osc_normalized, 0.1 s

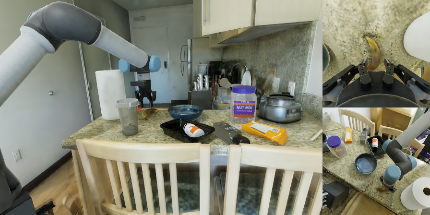R 781 37 59, 1 0 -100, -6 100 0, 54. Camera -104 -578 331, 84 48 -26, 49 -87 -6

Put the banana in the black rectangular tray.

[-0.001, 0.000, -0.037, 0.000, 0.000, 0.000, -0.27]
